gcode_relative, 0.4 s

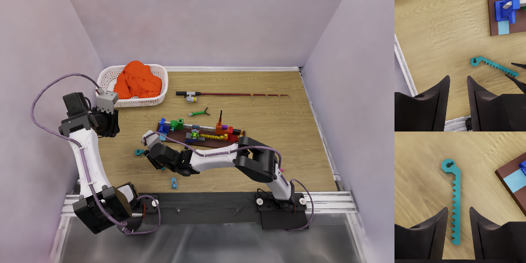R 190 227 66, 54 66 -52, 77 -64 -1, 31. L 247 361 209, 63 -18 -76, -27 -96 1, 26. Camera -183 49 938, 49 -1 -87, -1 -100 1

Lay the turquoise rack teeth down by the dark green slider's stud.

T1 G91 G1 X2.5 Y3.9 Z-9.5 A0.1 B-0.2 C0.2 S31.8
T2 G91 G1 X1.1 Y1.4 Z1.5 A0.3 B-0.3 C0.0 S27.2
